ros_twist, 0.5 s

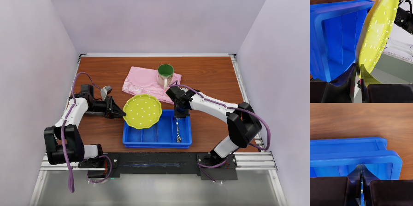R 226 -122 67, 31 -2 -95, -2 -100 1, 0. L 198 171 159, 17 -87 -46, 11 -45 89, 8. Camera -202 13 947, 51 0 -86, 0 -100 0

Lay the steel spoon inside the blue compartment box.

right_twist: {linear: {x: 0.003, y: -0.001, z: -0.024}, angular: {x: 0.00, y: 0.00, z: 0.00}}
right_gripper: {position: 0.000}
left_twist: {linear: {x: -0.002, y: -0.001, z: 0.001}, angular: {x: -0.01, y: -0.01, z: -0.01}}
left_gripper: {position: 0.000}
